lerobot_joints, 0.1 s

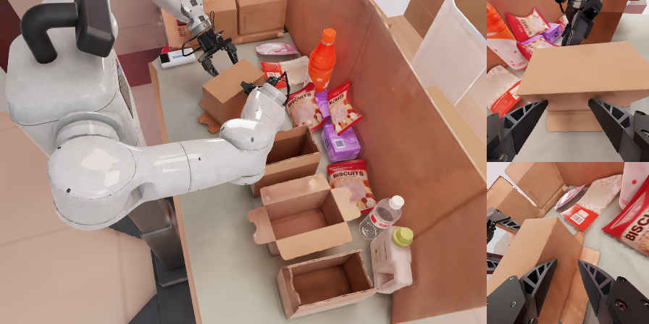R joints -21 -97 -26 -50 118 16 5, 432 269 103, 15 74 -66, 67 -56 -48, 38. L joints -17 -15 72 -76 -62 -29 -39, 363 397 116, 37 -60 -71, -89 -46 -8, 82. Camera 159 -496 993, 15 49 -86, 96 -28 0
{"right_j1.pos": -20.6, "right_j2.pos": -96.9, "right_j3.pos": -26.2, "right_j4.pos": -50.0, "right_j5.pos": 117.7, "right_j6.pos": 16.1, "right_j7.pos": 4.6, "right_grip.pos": 42, "left_j1.pos": -16.7, "left_j2.pos": -15.0, "left_j3.pos": 71.8, "left_j4.pos": -76.0, "left_j5.pos": -61.8, "left_j6.pos": -29.1, "left_j7.pos": -38.5, "left_grip.pos": 92}

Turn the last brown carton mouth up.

{"right_j1.pos": -20.1, "right_j2.pos": -96.8, "right_j3.pos": -25.7, "right_j4.pos": -51.2, "right_j5.pos": 118.1, "right_j6.pos": 16.4, "right_j7.pos": 4.3, "right_grip.pos": 43, "left_j1.pos": -18.6, "left_j2.pos": -14.1, "left_j3.pos": 71.6, "left_j4.pos": -77.2, "left_j5.pos": -61.0, "left_j6.pos": -28.1, "left_j7.pos": -39.3, "left_grip.pos": 92}
